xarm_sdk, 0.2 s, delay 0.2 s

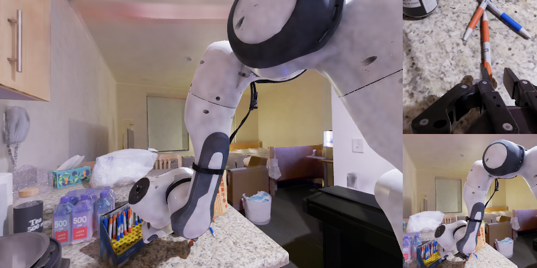R 552 -53 32, 17 -66 -73, -96 -27 2, 24. Camera 113 326 417, 70 -71 1, -71 -70 -2
arm.set_servo_cartesian([552.3, -53.0, 31.7, 178.5, -42.7, -73.1])
arm.set_gripper_position(239)

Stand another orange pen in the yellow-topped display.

arm.set_servo_cartesian([558.1, -53.6, 14.7, 179.3, -42.0, -73.1])
arm.set_gripper_position(235)
